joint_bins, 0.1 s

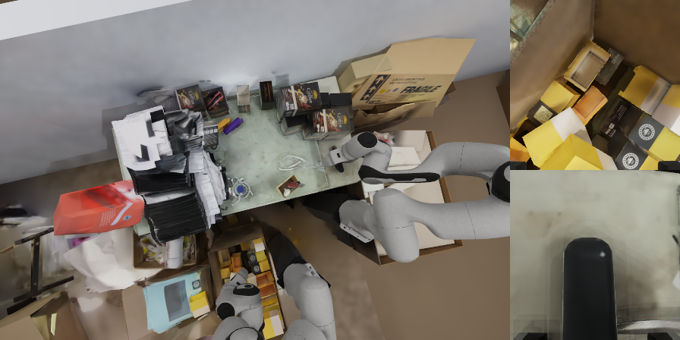R joints -125 51 62 -160 -86 136 -86, 235 -357 24, -7 16 -99, 51 85 10, 58. L joints 48 31 0 -161 -2 192 92, 213 449 -22, -1 0 -100, 5 -100 0, 74. Camera 448 41 1137, 6 -7 -100, -74 -68 1

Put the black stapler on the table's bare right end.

128 129 127 129 128 128 128 166 128 128 128 128 128 128 128 241
